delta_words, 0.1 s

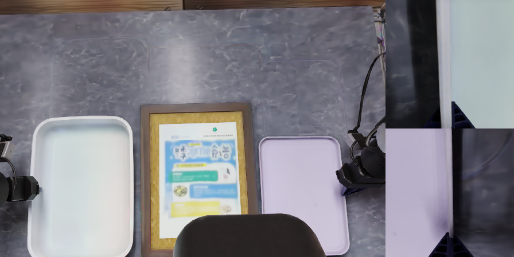R 390 1104 102, -21 94 -26, 97 23 2, 3. L -385 1063 108, 27 95 17, 96 -28 3, 7. Camera 1123, 0 97 24, 100 0 0

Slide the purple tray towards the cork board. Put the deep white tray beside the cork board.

R away 3 tipaway 0 close 3 L right 3 down 9 near 2 tipaway 0 close 7
